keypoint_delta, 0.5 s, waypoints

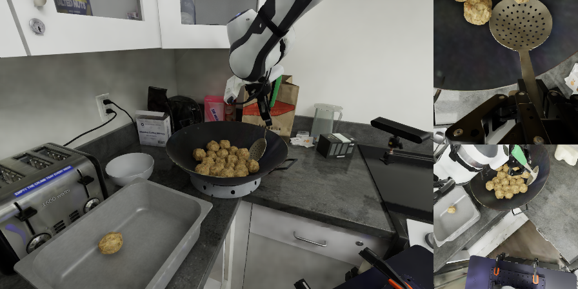R 185 263 699, 37 91 18, 12 -24 96, 18. Camera 492, 0 46 89, 100 -1 0

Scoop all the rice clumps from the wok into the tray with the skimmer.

R495502501484502503480514469
